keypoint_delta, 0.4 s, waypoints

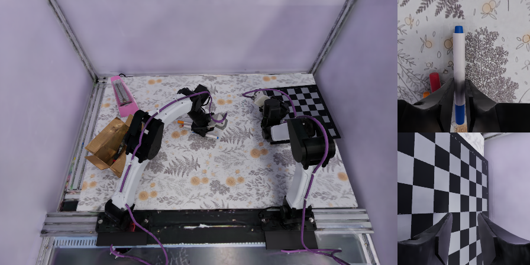R 367 875 649, 41 32 86, 53 -85 6, 34. L 15 927 545, 48 86 -16, -29 -2 -96, 12. Camera 958, -1 86 51, 100 1 0

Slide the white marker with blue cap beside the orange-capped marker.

R500500499498504501503496501 L442492520507496504505496496
